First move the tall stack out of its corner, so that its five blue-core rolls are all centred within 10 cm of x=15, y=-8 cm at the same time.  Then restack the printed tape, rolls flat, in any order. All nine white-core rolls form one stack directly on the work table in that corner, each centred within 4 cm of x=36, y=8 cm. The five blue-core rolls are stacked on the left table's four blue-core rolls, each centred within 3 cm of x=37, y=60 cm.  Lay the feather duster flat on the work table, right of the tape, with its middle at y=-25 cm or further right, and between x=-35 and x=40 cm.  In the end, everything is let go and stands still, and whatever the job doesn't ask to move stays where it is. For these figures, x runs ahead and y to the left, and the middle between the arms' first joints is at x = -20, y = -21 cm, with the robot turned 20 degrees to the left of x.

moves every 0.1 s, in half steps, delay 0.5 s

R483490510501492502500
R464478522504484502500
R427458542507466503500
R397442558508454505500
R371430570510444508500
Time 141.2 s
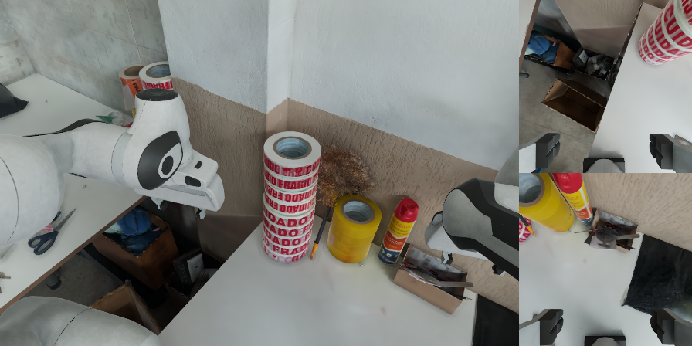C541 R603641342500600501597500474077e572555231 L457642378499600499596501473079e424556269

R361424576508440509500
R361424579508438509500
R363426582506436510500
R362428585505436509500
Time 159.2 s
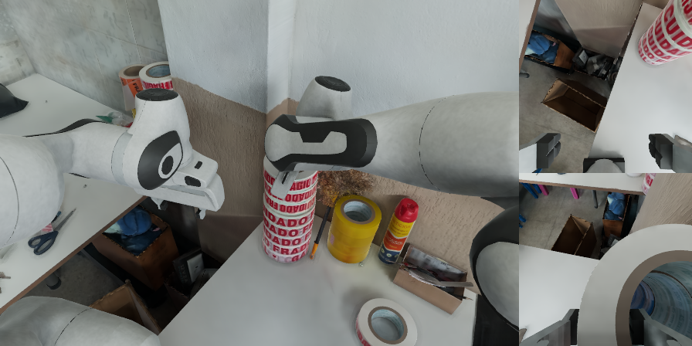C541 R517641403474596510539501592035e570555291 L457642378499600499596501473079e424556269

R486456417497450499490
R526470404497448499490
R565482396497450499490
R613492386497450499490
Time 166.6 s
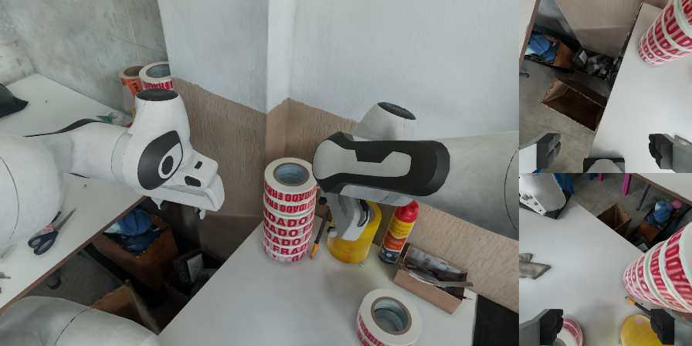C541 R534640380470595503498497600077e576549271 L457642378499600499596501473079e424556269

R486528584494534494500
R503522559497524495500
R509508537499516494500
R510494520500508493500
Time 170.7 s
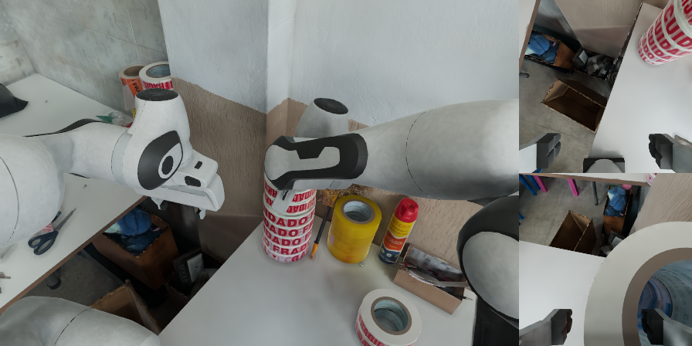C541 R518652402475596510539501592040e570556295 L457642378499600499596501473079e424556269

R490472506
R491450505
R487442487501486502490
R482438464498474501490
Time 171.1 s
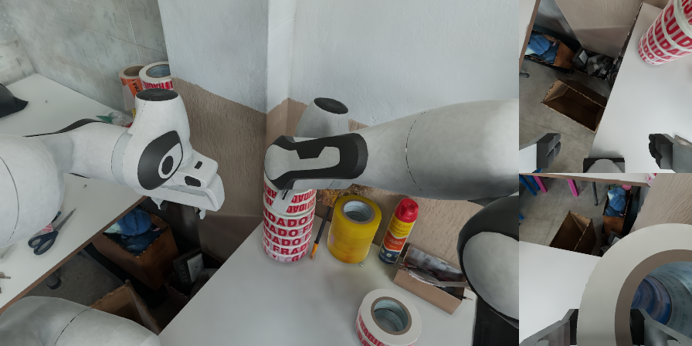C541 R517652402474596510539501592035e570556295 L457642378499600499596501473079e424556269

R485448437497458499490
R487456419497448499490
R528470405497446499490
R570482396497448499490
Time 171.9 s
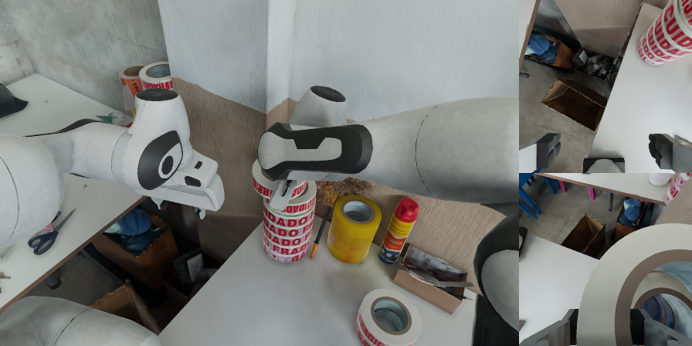C541 R512643393471595503513500599035e571553287 L457642378499600499596501473079e424556269

R658534375501446502490
R651550379501446502490
R642568384500448500490
R638580389498448501490
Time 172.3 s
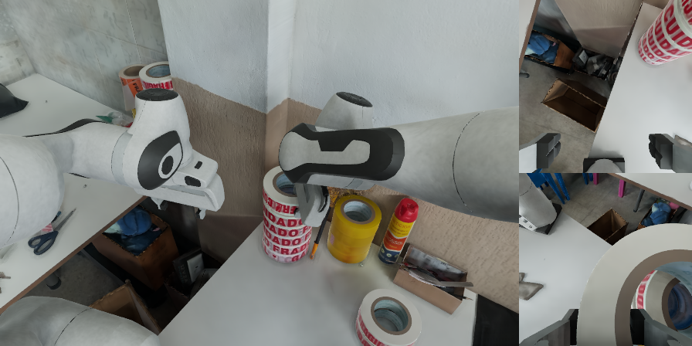C541 R529644381471596496489501599035e574550277 L457642378499600499596501473079e424556269

R637586394499446498490
R638590401501446497490
R639590405502446496490
R638590408503446498490
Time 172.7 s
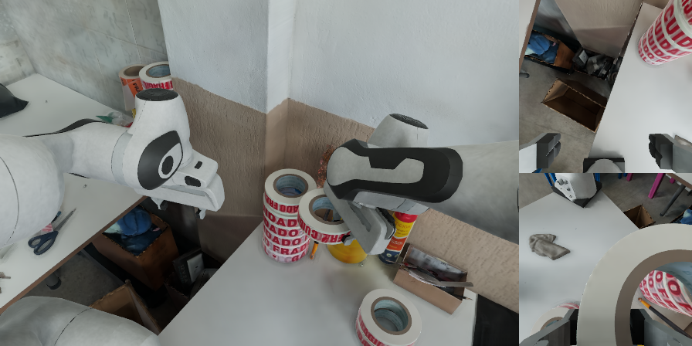C541 R551652366473595489462500593035e579549266 L457642378499600499596501473079e424556269

R625590416503450498490
R610594427501452497490
R579588449501466497490
R553584467498478497490
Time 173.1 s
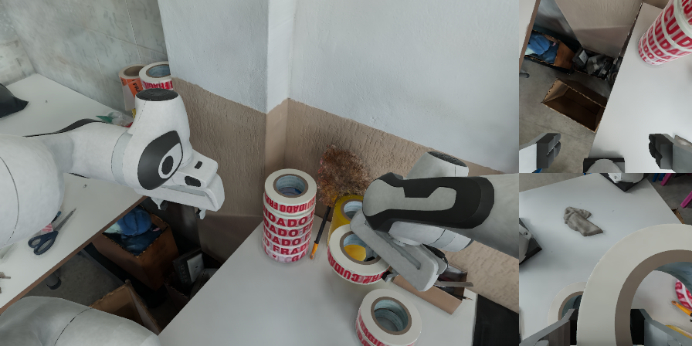C541 R571667352476595481439501580035e581548264 L457642378499600499596501473079e424556269

R532566483498488497490
R518550491496492498490
R514530496496494498490
R511516498
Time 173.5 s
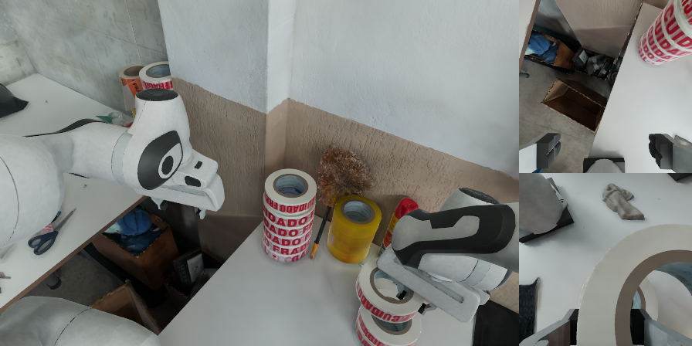C541 R588682340480596478423499563035e584549268 L457642378499600499596501473079e424556269

R508506502
R507500503
R507498503
R507498503
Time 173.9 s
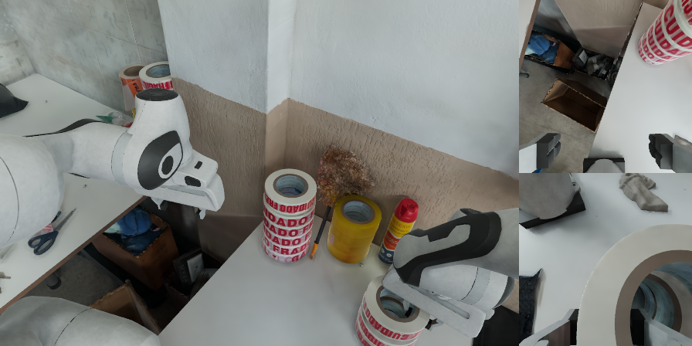C541 R590689338482596477421500561035e584549274 L457642378499600499596501473079e424556269

R507498503
R506500501
R504500500
hold
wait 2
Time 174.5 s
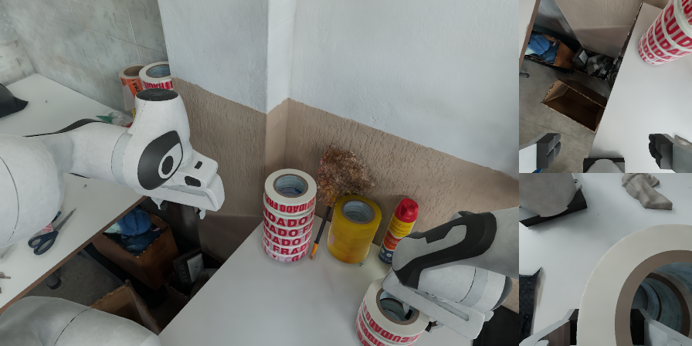C541 R591689338483596477420500560035e584550275 L457642378499600499596501473079e424556269

hold
hold
hold
R500510504
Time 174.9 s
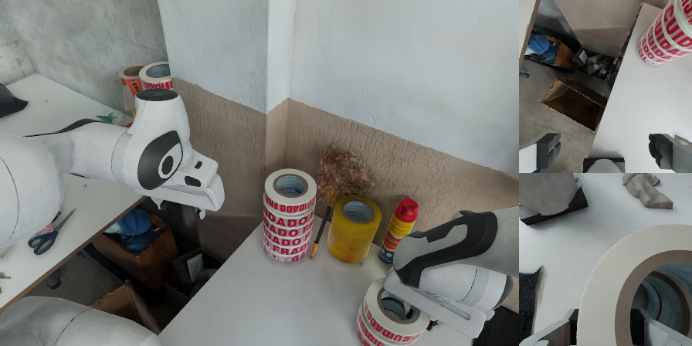C541 R591690339483596477420500560035e584550276 L457642378499600499596501473079e424556269

R502520508
R502526508
R502530508
R500530507
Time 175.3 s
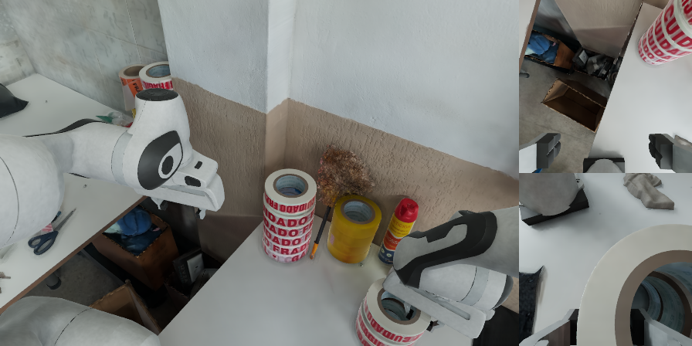C541 R591690338483596476420501559035e584550276 L457642378499600499596501473079e424556269

R500528507
R497520507506502501540
R495512508506502501540
R494508506506504501540
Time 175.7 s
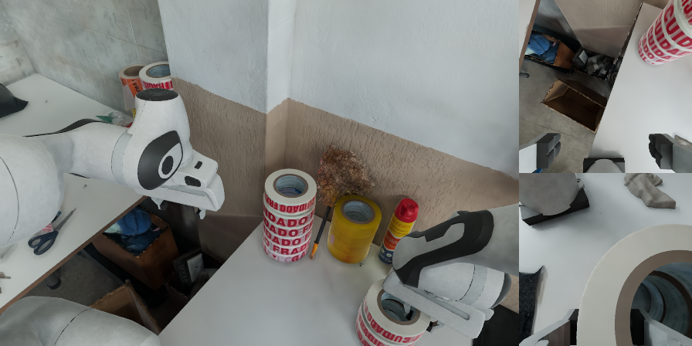C541 R592692339484595474419502559035e584550279 L457642378499600499596501473079e424556269

R493508504506504501520
R494510501504504502500
R493510500504504502500
R494510499
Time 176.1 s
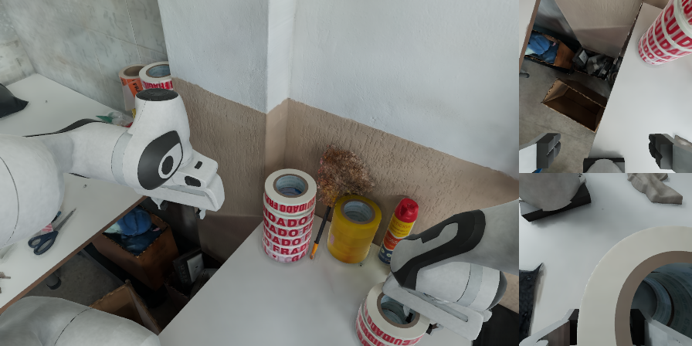C541 R592694339484595474419503559067e584551282 L457642378499600499596501473079e424556269

R495510496
R495480496
R497452495
R493414500
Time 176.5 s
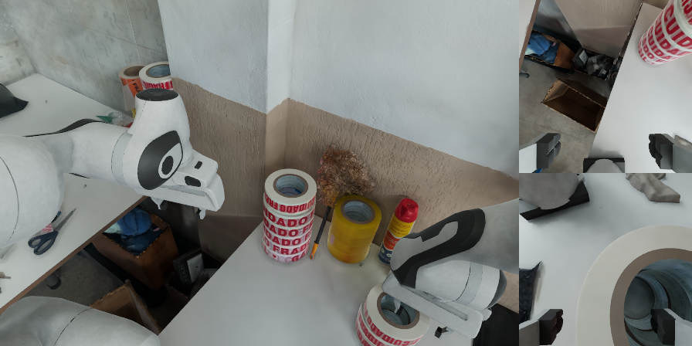C541 R592694340483595475420501560078e584551282 L457642378499600499596501473079e424556269

R488382500500502500500
R461376521501518497500
R436382542500534496500
R402394563499548494500
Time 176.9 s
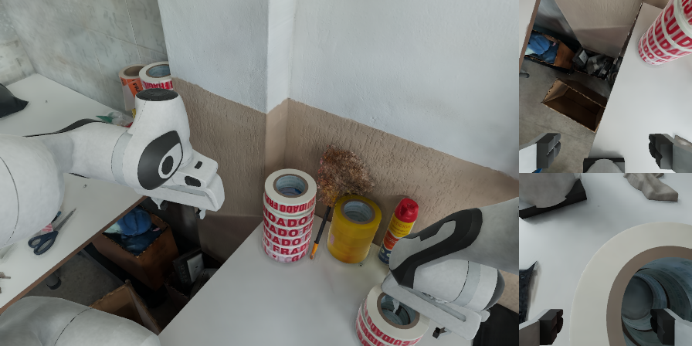C541 R592693340482595476420500560078e584551279 L457642378499600499596501473079e424556269

R377402578496556498500
R363408587494562499500
R362408592493564500500
R366410595493566500500
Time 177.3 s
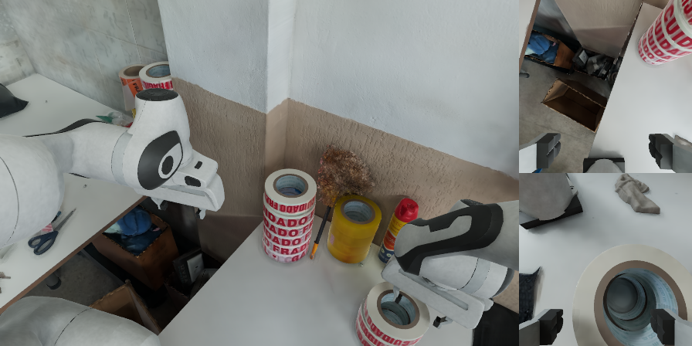C541 R588681344480596479424498565078e584549271 L457642378499600499596501473079e424556269

R367410596493566500500
R368414598493566500500
R367418601491566501500
R366420603491566501500
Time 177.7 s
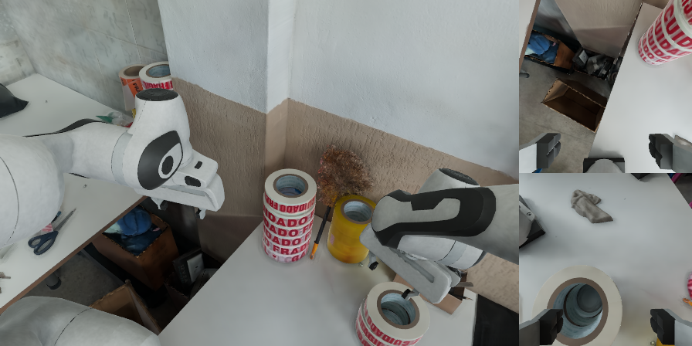C541 R568668356475596486445498584078e581549266 L457642378499600499596501473079e424556269

R366422606493568500500
R366428611493568500500
R365434616494568499500
R385464615496562498500
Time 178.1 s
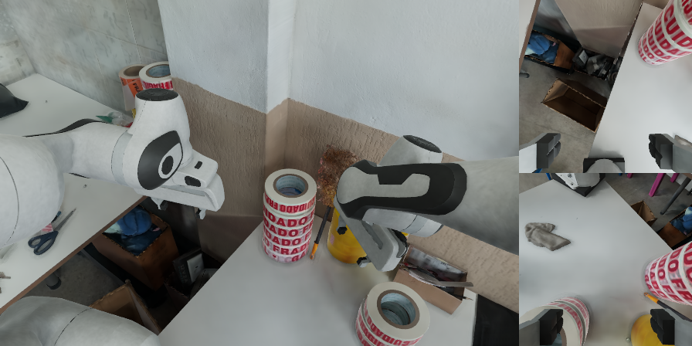C541 R548655370471596495475497597078e578549269 L457642378499600499596501473079e424556269

R404492615497558495500
R449518604497548495500
R486530591497540495500
R505522565497526495500
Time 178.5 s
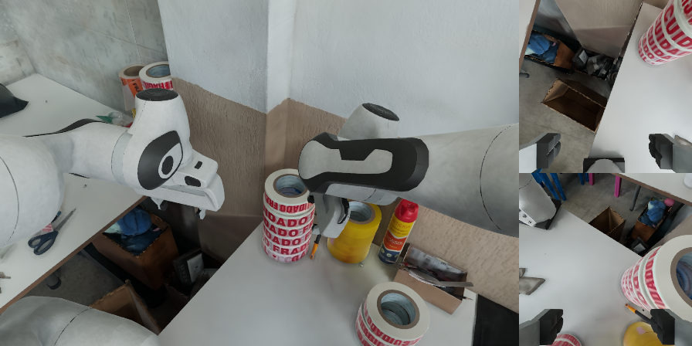C541 R524642385469595504512499599078e574551278 L457642378499600499596501473079e424556269

R512506542499516494500
R513492525499510494500
R512484516501506494500
R513482513501504494500
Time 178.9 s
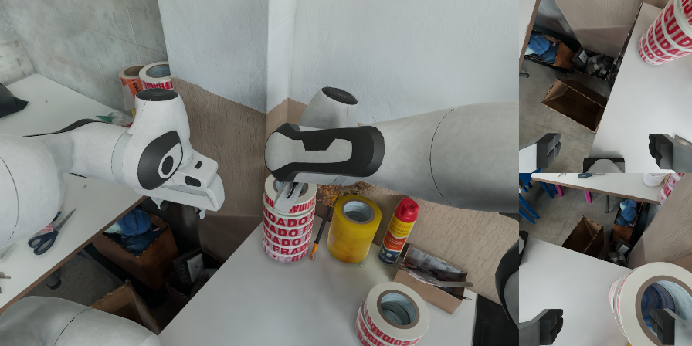C541 R514644397470595510532501595078e571553287 L457642378499600499596501473079e424556269

R513484510500504493500
R513486506501504494500
R510492501
R505496497
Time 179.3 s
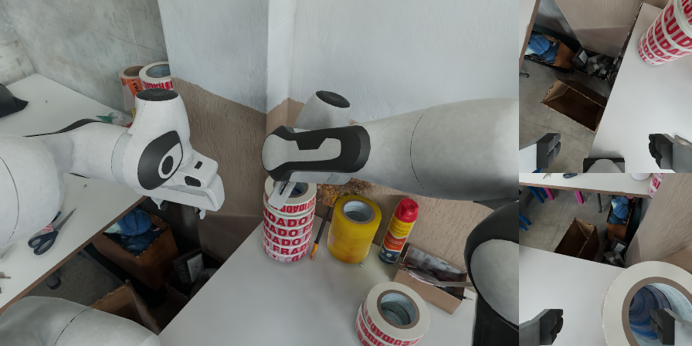C541 R514647401470595510537502593078e570555293 L457642378499600499596501473079e424556269

R503498493
R501496494
R500496496
R500496496
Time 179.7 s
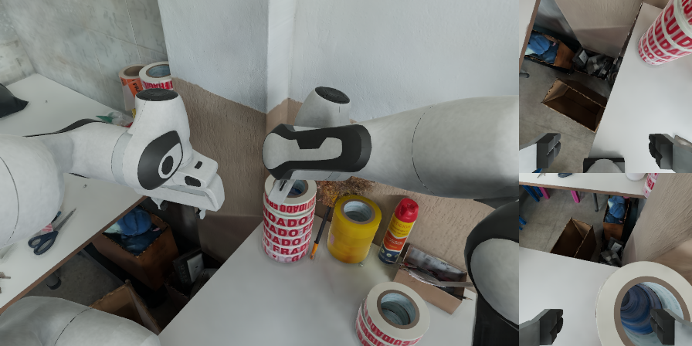C541 R516645403472595512539500592078e570555293 L457642378499600499596501473079e424556269

R500498496
hold
hold
hold
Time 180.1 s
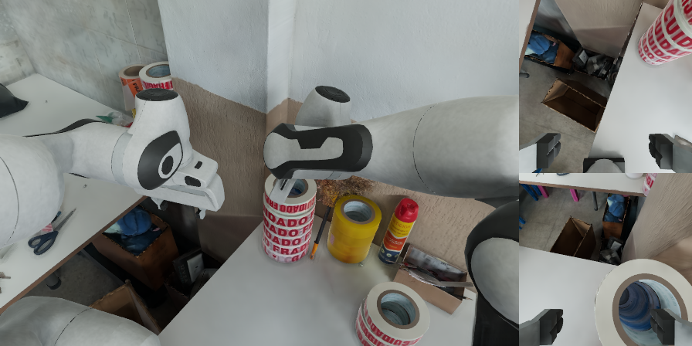C541 R516645403473596511539500592078e570555293 L457642378499600499596501473079e424556269

hold
R503524501
R506548501
R505576504
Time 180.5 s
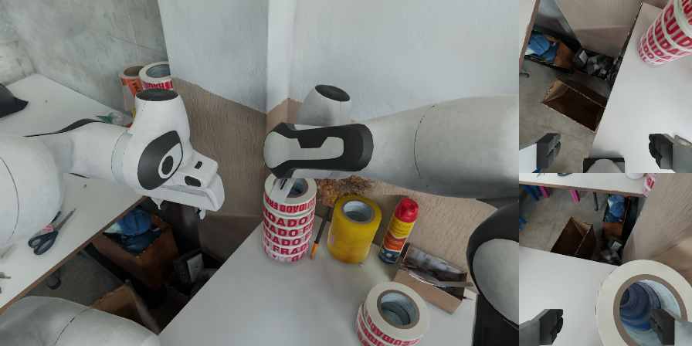C541 R516645402473596511539500592078e570556293 L457642378499600499596501473079e424556269

R502598508
R499602510
R497596511
R496558512
R496522512
R496502512504496502460
R497496511504496502460
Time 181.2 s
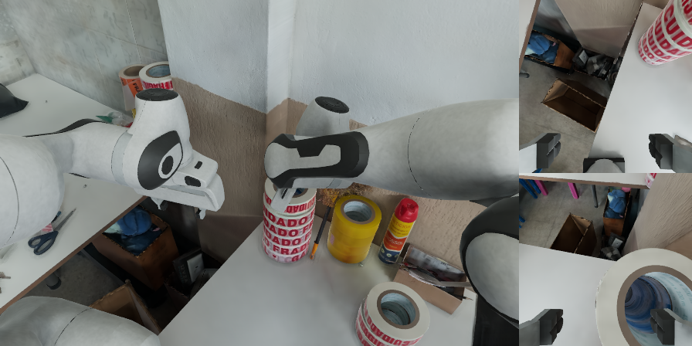C541 R517655401474596510540502591078e570557296 L457642378499600499596501473079e424556269

R497496511504496502460
R496498509504496502461
R496500509504496502467
R496500509504496502467
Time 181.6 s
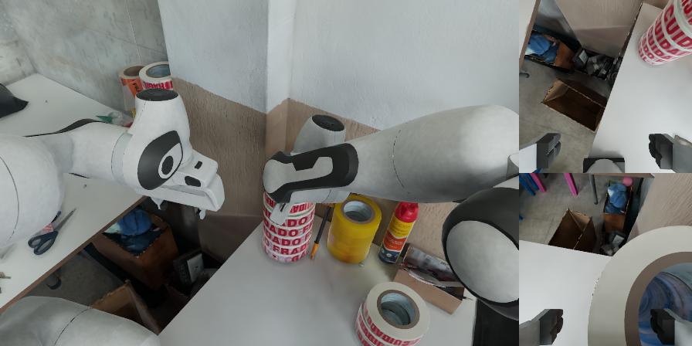C541 R517662401474596509540502591050e569559300 L457642378499600499596501473079e424556269

R496498509504496502467
R495478508
R494456506
R488446488502490503490
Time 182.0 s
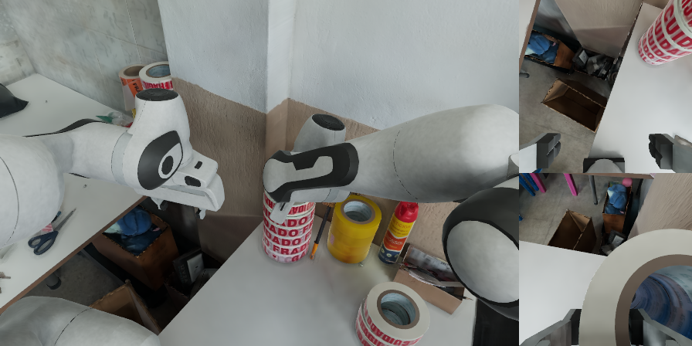C541 R517661402474596509540502592034e569559300 L457642378499600499596501473079e424556269

R484440470501480502490
R480446442499464503490 L507496524500496500500
R480454421499452503490 L517492546500492500500
R511466407498452501490 L534484594500484500500
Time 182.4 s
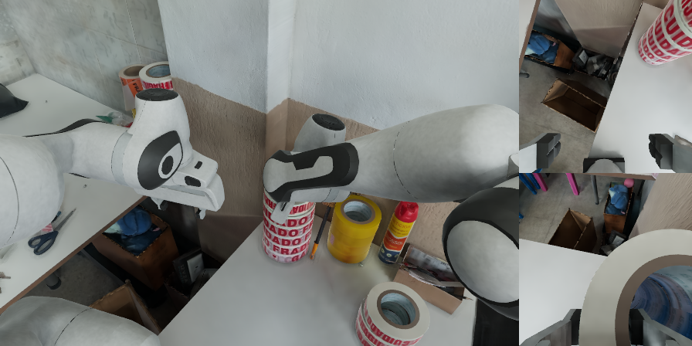C541 R517661402474596510538501592034e569558299 L457642378499600499596501473079e424556269

R542478401498454501490 L550480638502478499500
R591486392498454501490 L569480666500472500500
R625488386500454500490 L584486678497468499500
R645492380501452502490 L596496645497458499500
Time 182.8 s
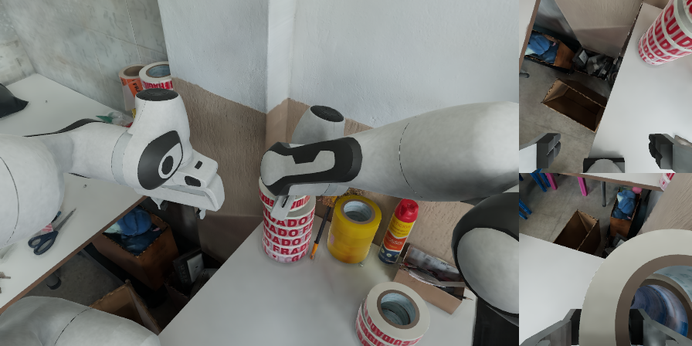C541 R513655398472596507524500597034e570556295 L457642379499600499596501473079e425555271

R652494376501450502490 L604502612500450500500
R652502376502450503490 L612508560506440501500
R645508378502448503490 L614506521510430501500
R642520380500448504490 L617506484514424503500
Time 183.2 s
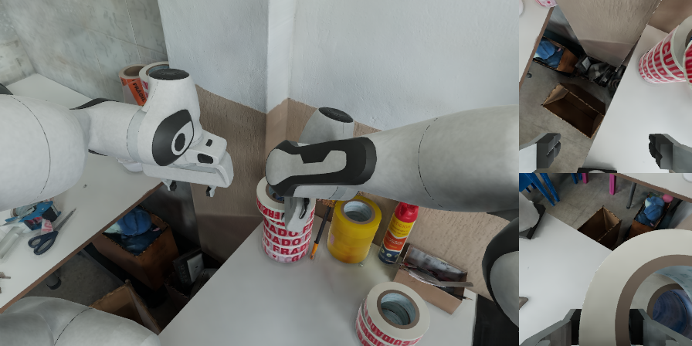C541 R521654386472596498498501600033e572553286 L463637396499600502599501484079e430551284

R638526385500448504490 L619506460515422505500
R639532386501446502490 L618510463518422506500
R641536390501446502490 L618516470519422507500
R639536391501444502490 L611526497518424506500
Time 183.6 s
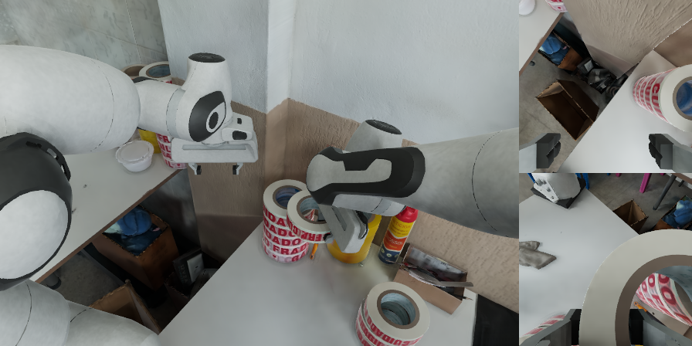C541 R544656372474596490471502596033e576550274 L479638406498600502599502512079e436549299

R639538393501444502490 L608534523517426504500
R623542403501448502490 L591536545513440502500
R606548413501452502490 L574536555508452502500
R572550437503466501490 L549528550504470500500
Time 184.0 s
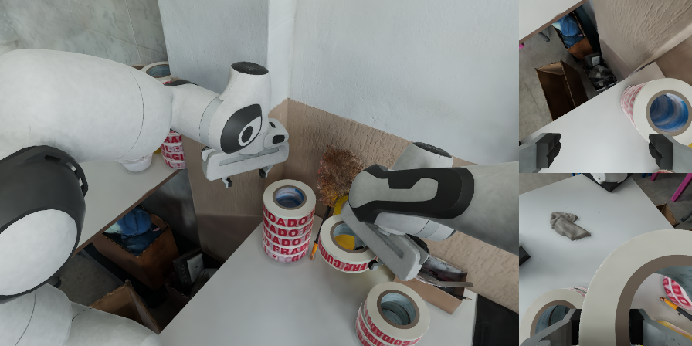C541 R566663357476596483446501584033e579549265 L496639398493600507587503550079e440549301

R544554461504480500490 L531518539502482499500
R521546480503490498490 L520508528502490499500
R510540489 L513500520503494501500
R507526496 L511496514
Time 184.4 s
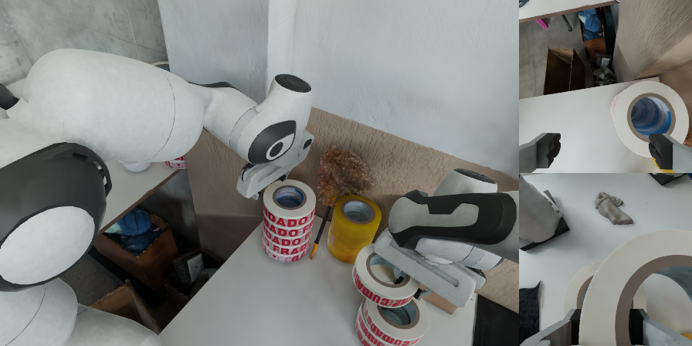C541 R586671343481595476425501566033e582548262 L509643399487599511566501575079e444549306

R506514499 L510496513
R504506500 L508498509
R504502500 L504502507
L502504503
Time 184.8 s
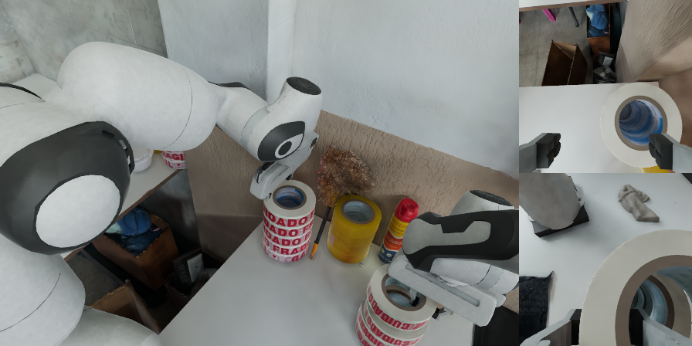C541 R591678339482596476420500560033e583548263 L512645402486599510561501580079e446550313

L499502503
hold
hold
hold
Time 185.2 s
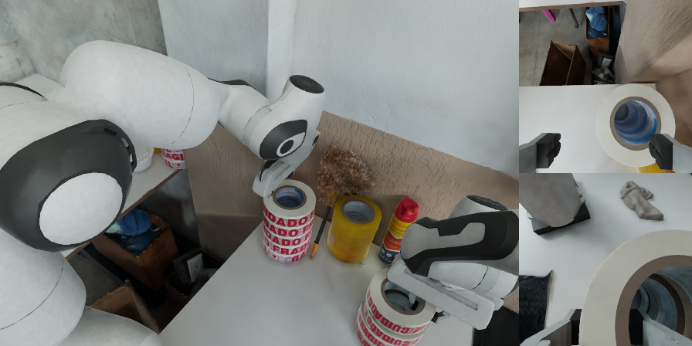C541 R591679338483595476420501560033e583549265 L513645403486598511560500580079e446550314

hold
hold
hold
hold
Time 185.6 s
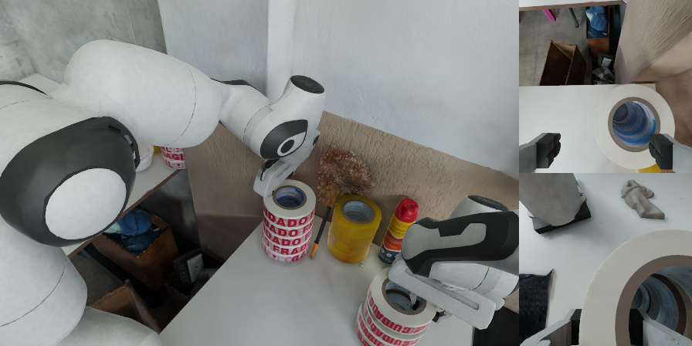C541 R592679339483596476420501560033e583549265 L513645404486598510560500580079e446551315

hold
hold
R501510502 L498524497
R500520504 L498548497
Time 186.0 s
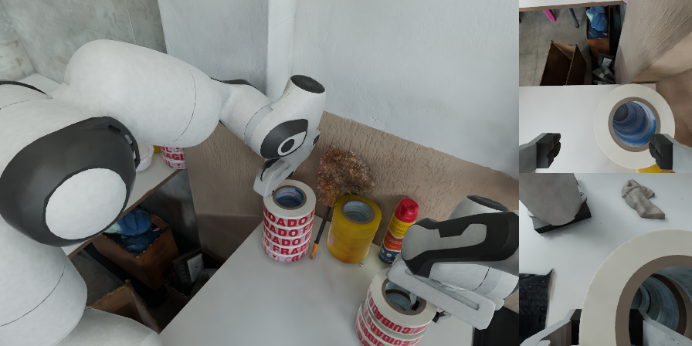C541 R591680339483596476420501559033e583549265 L513645404486598510560500580079e446551315

R500526504 L497592495
R499530503 L499628494
R499524503498502501540 L501640494
R498518504498502504540 L502638496501500494500
R498490504499502503540 L504616500500500493500
R498468504499502503522 L504596502500500493500
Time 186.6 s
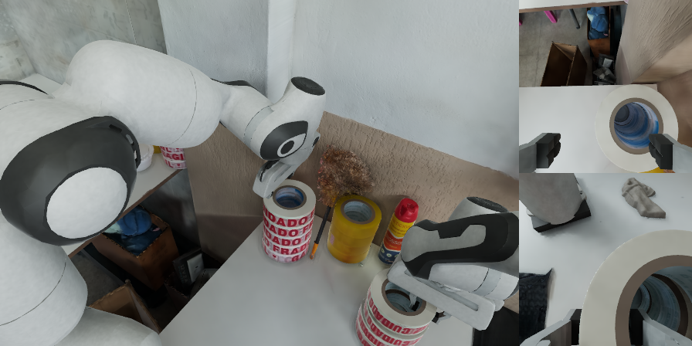C541 R591681339484596477420501560033e583549266 L512648403484598510560501580079e447551317

R495432503 L505556504503500493500
R496402500 L504522502503500493500
R496400493 L504504502504500495460
R496410486 L503496501504500495460
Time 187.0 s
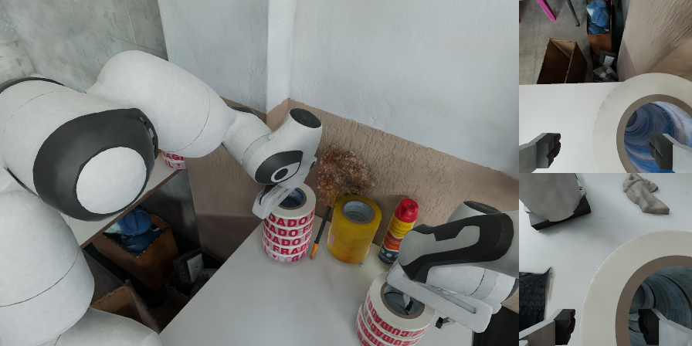C541 R592683339484596477420501560075e584549267 L512667402483598510560502580079e449554325

R497442483 L503474501504500495460
R499468484 L501452497504500495460
R502488487493502500500 L485444476504498495464
R503500486493502500500 L469436453502496496464
